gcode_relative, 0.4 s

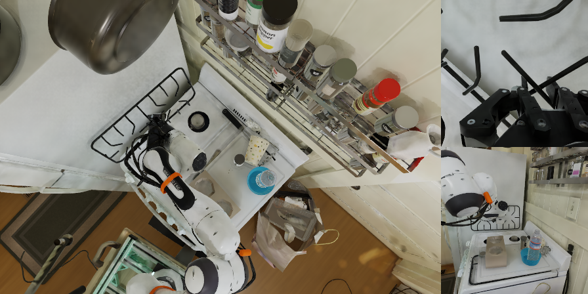R 566 400 176, 15 84 -52, 78 22 58, 30. Camera 453 -11 1422, 13 8 -99, 52 -85 0

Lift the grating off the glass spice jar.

G91 G1 X0.6 Y2.0 Z-23.7 A-1.5 B2.1 C2.2 S0.4
